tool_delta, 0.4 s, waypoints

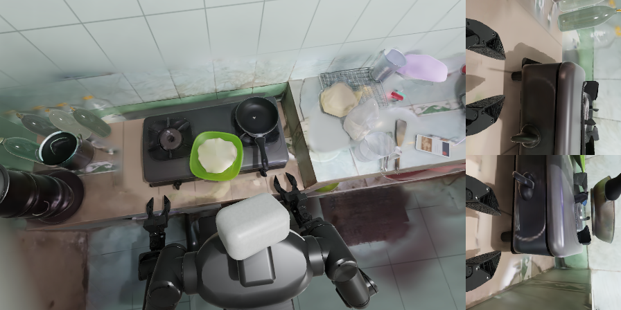R 262 1169 239, -28 32 91, 96 4 28, 57. L -389 1169 118, -18 36 92, 98 1 19, 57. Camera 1236, 0 96 29, 100 0 0

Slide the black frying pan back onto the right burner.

R501500495500500500501 L503500497500500500501
